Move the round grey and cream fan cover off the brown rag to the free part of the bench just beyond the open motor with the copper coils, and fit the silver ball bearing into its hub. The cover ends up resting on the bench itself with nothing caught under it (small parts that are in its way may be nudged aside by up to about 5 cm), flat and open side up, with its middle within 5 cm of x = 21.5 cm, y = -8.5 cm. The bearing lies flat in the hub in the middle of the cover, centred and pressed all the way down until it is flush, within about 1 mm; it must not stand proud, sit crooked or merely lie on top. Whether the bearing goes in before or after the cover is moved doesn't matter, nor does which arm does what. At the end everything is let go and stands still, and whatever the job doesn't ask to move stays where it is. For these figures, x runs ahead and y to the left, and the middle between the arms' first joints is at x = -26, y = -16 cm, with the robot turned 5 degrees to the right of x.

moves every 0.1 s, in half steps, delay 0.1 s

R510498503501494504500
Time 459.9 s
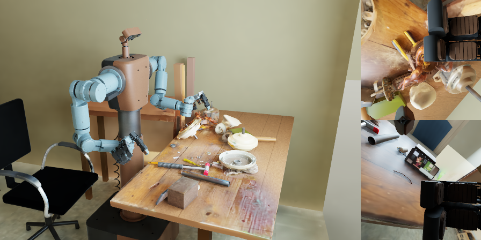C521 R452684600573562472536499593145e383680632 L542683789553583481480534592147e463662763

R522494507500488506500 L501498497
R534490511501482508500 L502498495
R546488515502476512500e484498502
R553488517501472515500e482498498
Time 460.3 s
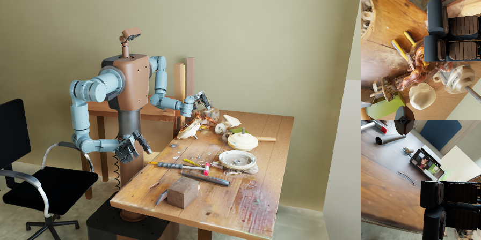C521 R457684601571567479529500596145e383680630 L542683790553583481480534592147e463662763

R551488518504472516500
R555484518503470514500
R555486518501470515500
R555486518502470516500
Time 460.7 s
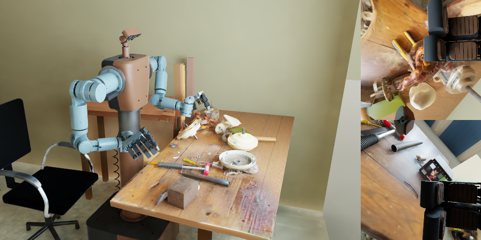C521 R470681604563578496504501600145e381680626 L542683789553583481480534592147e463662763

R557484518504470516500
R558486519504472516500
R559486521502472516500
R564490524499470515500
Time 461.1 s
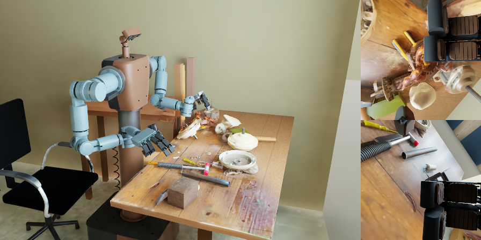C521 R482680608551585509484499599145e383680620 L542683789553583481480534592147e463662763

R567492527499470515500
R569496533500472517500
R573500537500472517500
R577504542497472516500
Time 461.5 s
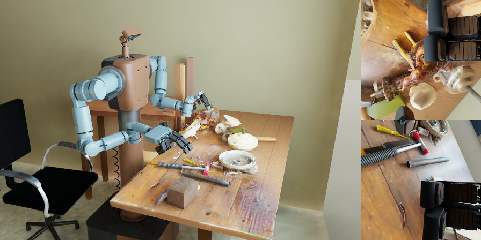C521 R498680614532593519461495592144e393679615 L542683789553583481480534592147e463662763

R580506546495472517500
R583510547493472517500
R586512550495472515500
R587514552493472517500
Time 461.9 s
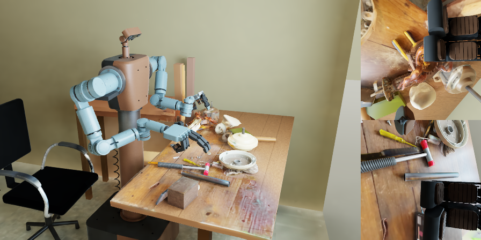C521 R516683623513597520443491582144e408676614 L542683789553583481480534592147e463662763

R585516552493472517500
R585516552493472517500
R585516552493472517500
R577510549495476515500
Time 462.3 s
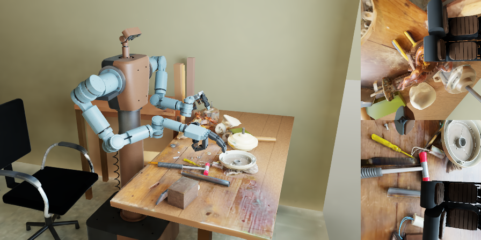C521 R532688633496599516430486570144e423671615 L542683789553583481480534592147e463662763

R569510543494478513500
R558508537495482510500
R544506529497486510500
R532502523498490507500
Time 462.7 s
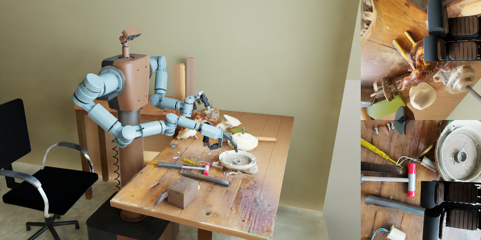C521 R549691642482598509420480557144e439661619 L542683789553583481480534592147e463662763

R523500517499494503500
R510500511
R502498506
R499500504
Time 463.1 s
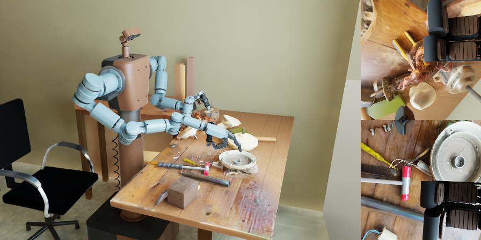C521 R553692644479597507419478554144e443657621 L542683789553583481480534592147e463662763

R499500504
R499498504
R499498504
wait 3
R507514502500494500500
R516528503500490500500
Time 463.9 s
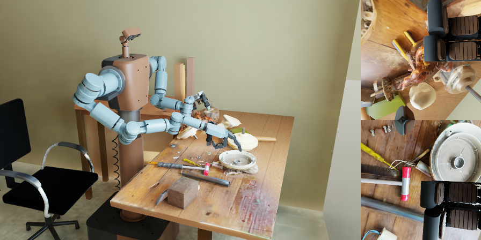C521 R553692645479598507419478554144e443657621 L542683789553583481480534592147e463662763

R522540501500490500500
R524546502500488500500
R518540502497490499500
R513532500497492499500
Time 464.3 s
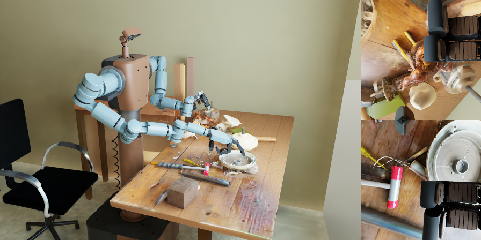C521 R558701646479598507414478546144e445655623 L542683789553583481480534592147e463662763

R508528499
R506526494
R503526497
R502526495
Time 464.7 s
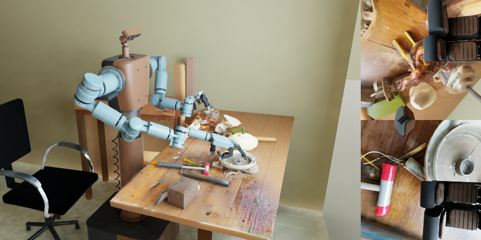C521 R559707647480598507413479543144e447653626 L542683789553583481480534592147e463662763

R502522495
R502518495
R501510496
R501502496
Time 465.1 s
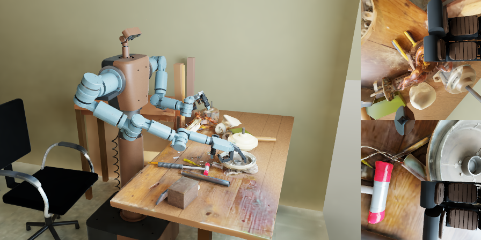C521 R560711646480598506412479543144e449650628 L542683789553583481480534592147e463662763

hold
hold
hold
R500500500500500500460
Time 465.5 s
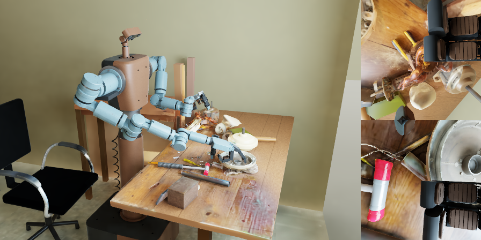C521 R560711646480598505412479543144e449649628 L542683789553583481480534592147e463662763

R500500500500500500460
R498500501500500500466
R498500501500500500474
R500502500503500501479
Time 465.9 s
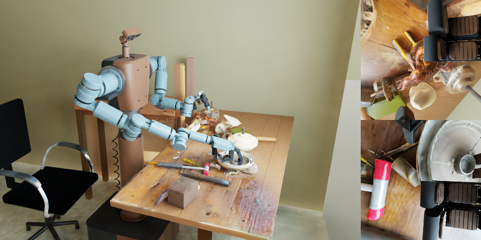C521 R560710646480598505412480543107e449650628 L542683789553583481480534592147e463662763

R500500500500500500480
R499500498497500499480
R496490501
R496476499
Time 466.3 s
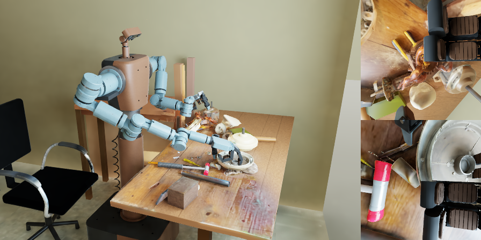C521 R560710646480598504412480543106e448650627 L542683789553583481480534592147e463662763

R492462507
R488450509
R489452510506500500490
R489462506
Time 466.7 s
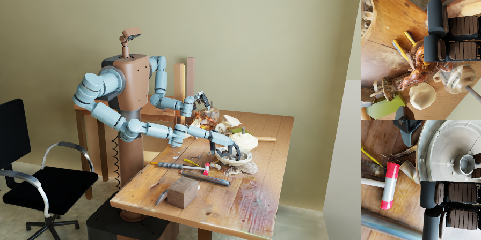C521 R558704646480598503412480543105e445655625 L542683789553583481480534592147e463662763

R494480502
R500496500
hold
hold
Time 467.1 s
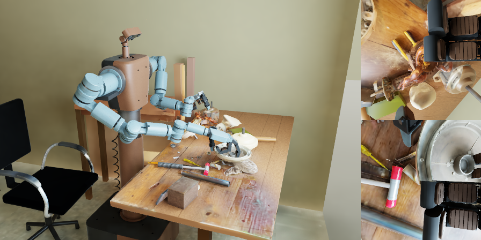C521 R557699647479598506412479543105e444656622 L542683789553583481480534592147e463662763

hold
hold
R491500512500498500490
R483500523500496500490
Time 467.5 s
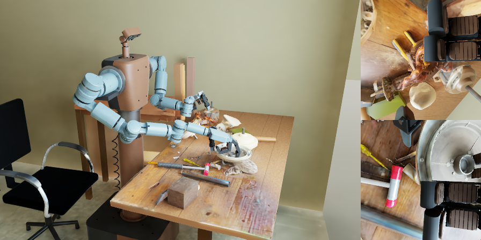C521 R557699647479598505412479543105e444656622 L542683789553583481480534592147e463662763

R473502537500492500490
R464502549500488500490
R451504564502486499490
R444506575501484497490
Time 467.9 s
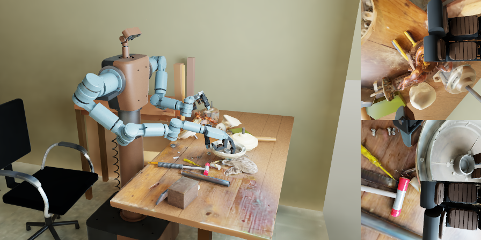C521 R550699657480598503409480536105e440660622 L542683789553583481480534592147e463662763

R440506581501482497490
R437506584502480499490
R438508582502482499490
R441506579501482497490
